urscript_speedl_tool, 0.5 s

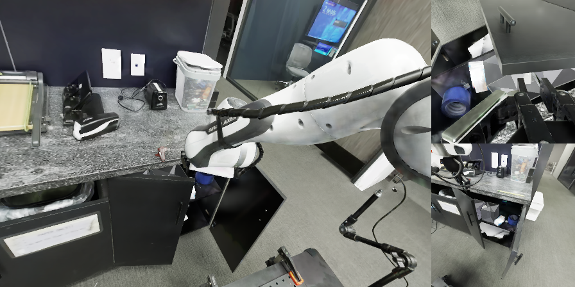R 45 547 560, -21 96 21, -97 -18 -15, 23. Camera 566, 15 58 80, 97 -24 0

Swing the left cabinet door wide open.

speedl(in_tool([-0.063, -0.002, 0.027, -0.05, 0.06, 0.03]), a=5)
rq_move(220)
